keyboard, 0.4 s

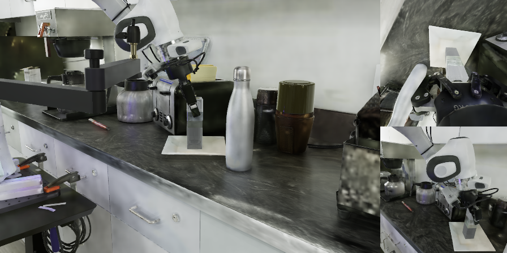R 15 214 998, 34 94 3, -8 0 100, 71. Camera 332, 0 25 97, 100 0 0

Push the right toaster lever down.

> a15 r65 w1 l1 x1
